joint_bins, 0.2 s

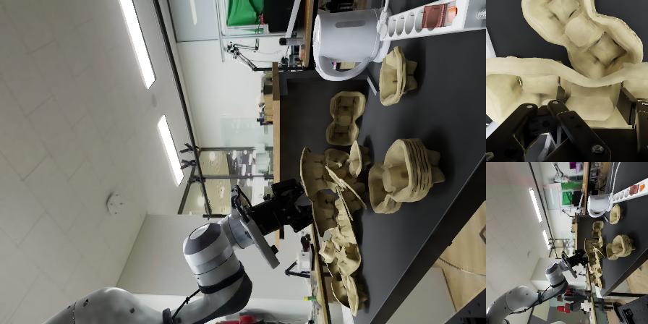R joints -10 -15 2 -162 -50 158 22, 411 -73 194, 25 -34 -91, -20 90 -39, 56. Camera -30 -588 298, 73 68 11, 7 9 -99

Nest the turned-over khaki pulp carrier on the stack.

84 149 144 137 50 154 214 49
